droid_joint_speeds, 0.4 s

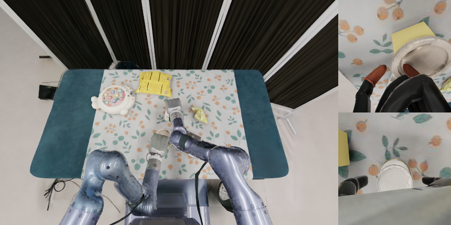R joints 95 -100 6 -57 24 41 -62, 541 -17 72, -5 25 -97, 98 19 0, 84, tips -14 72 140, -22 145 144, -27 74 91, -40 77 73, -56 76 66. L joints -101 -106 -4 -107 -16 97 43, 350 19 77, 4 -36 -93, 98 -16 10, 27, tips 23 85 128, 46 112 152, 35 73 86, 44 77 67, 58 79 57. Camera 218 -13 847, 39 0 -92, 1 -100 0

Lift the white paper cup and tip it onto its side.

[0.01, -0.01, 0.00, 0.02, 0.04, 0.01, -0.02, 0.46, 0.004, 0.032, -0.022, -0.004, -0.038, 0.001, 0.000, 0.000, 0.000, 0.000, 0.000, 0.000, 0.000, 0.000, 0.000, -0.03, 0.08, -0.05, -0.09, -0.05, 0.02, 0.02, 0.66, 0.000, 0.000, 0.000, 0.000, 0.000, 0.000, 0.000, 0.000, 0.000, 0.000, 0.000, 0.000, 0.000, 0.000, 0.000]
